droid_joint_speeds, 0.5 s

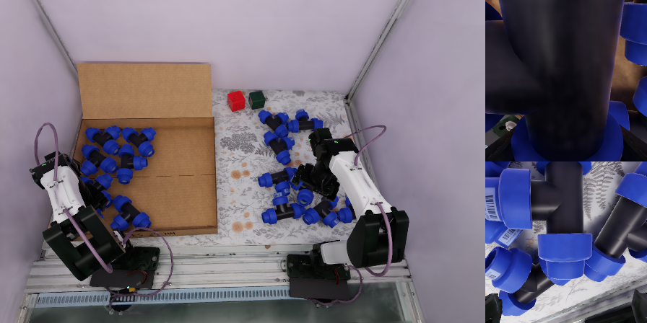R joints 11 79 64 -76 0 35, 214 -267 141, -2 -1 -100, -42 -91 1, 87. L joints 39 68 47 -75 -5 -18, 103 406 102, -14 -1 -99, 83 -54 -11, 55. Camera -182 3 989, 50 -5 -87, 3 -100 7

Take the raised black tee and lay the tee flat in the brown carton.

[-0.01, 0.04, -0.26, 0.30, 0.00, 0.00, 0.07, 0.02, 0.05, -0.24, 0.30, 0.00, 0.00, 0.57]
